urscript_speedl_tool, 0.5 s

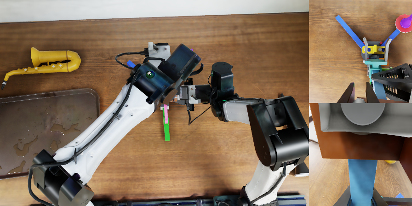R 38 760 319, -99 12 2, -4 -45 89, 17. L 8 648 320, -6 84 54, 99 1 10, 12. Camera 890, 0 93 36, 100 0 0

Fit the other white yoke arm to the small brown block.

speedl(in_tool([0.000, 0.000, 0.000, 0.00, 0.00, -0.01]), a=5) # right
rq_move(242) # right
speedl(in_tool([-0.002, 0.002, 0.023, 0.00, 0.01, 0.01]), a=5) # left
rq_move(228) # left
